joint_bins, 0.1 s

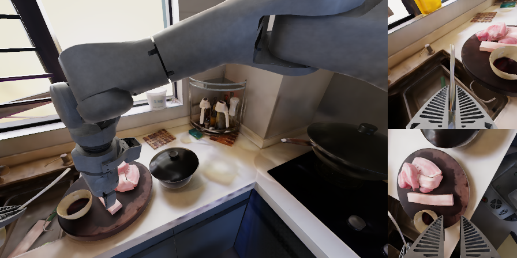R joints 64 12 -101 -97 -125 48 -38, 320 284 158, 10 28 -96, -66 -70 -27, 36. L joints -128 56 -96 -111 -79 -45 0, 323 587 89, 72 -1 -69, -24 -94 -24, 12. Base. Camera 49 24 582, 84 0 -55, 0 -100 0

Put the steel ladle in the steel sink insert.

128 128 128 128 127 128 128 82 135 132 117 141 106 139 111 0 128 128 128
